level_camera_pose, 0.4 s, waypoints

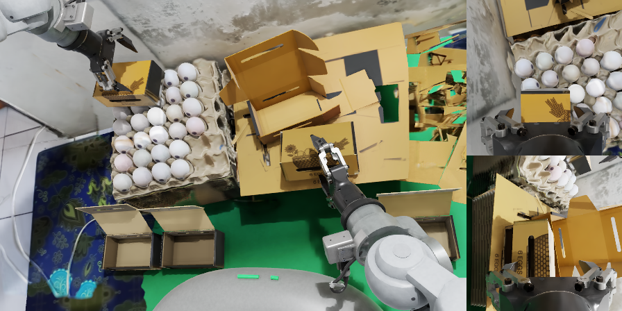R -79 753 275, -40 48 78, -1 -85 52, 97. L -467 683 502, 12 99 11, -12 12 -99, 96. Camera 1006, -30 89 35, 95 32 0
R480688319460548578499415552097 L383671376512599511488512401096

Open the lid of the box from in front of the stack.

R480683324460547579499414551097 L383671376512599511488512401097
